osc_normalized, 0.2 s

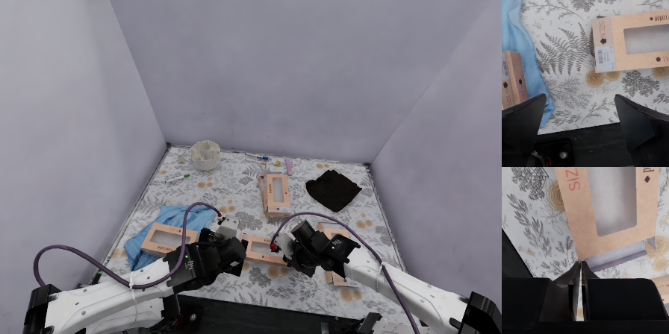R 169 -98 69, 9 35 -93, 96 -27 -1, 2. L 166 151 129, 64 -10 -76, -17 -99 -2, 88. Camera -42 64 805, 66 4 -75, 10 -99 3

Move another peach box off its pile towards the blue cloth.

[-0.008, -0.020, -0.091, -0.027, -0.057, -0.046, 1.00, 0.000, 0.000, 0.000, 0.000, 0.000, 0.000, -0.88]
